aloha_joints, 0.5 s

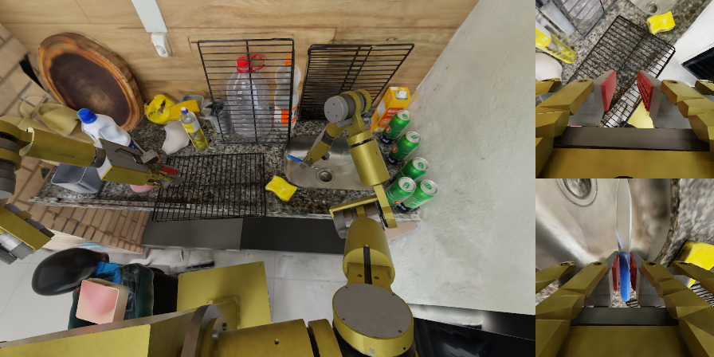R joints -53 63 -106 90 50 -108 -33, 523 -475 185, 10 26 -96, -82 56 7, 12. L joints -151 -108 150 -97 -44 105 -28, 427 -40 378, 22 -40 -89, -87 -49 0, 29. Torso joints 219. Base. Camera 94 -280 916, 46 -5 -88, -14 -99 -2
[-2.634, -1.887, 2.615, -1.691, -0.771, 1.836, -0.493, 0.35, -0.923, 1.095, -1.856, 1.569, 0.873, -1.885, -0.581, 0.14, 0.219, 0.000, 0.000, 0.000]

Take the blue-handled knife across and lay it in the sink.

[-2.634, -1.887, 2.615, -1.691, -0.771, 1.836, -0.493, 0.38, -1.058, 0.967, -1.722, 1.632, 0.811, -1.871, -0.539, 0.06, 0.219, 0.000, 0.000, -0.004]
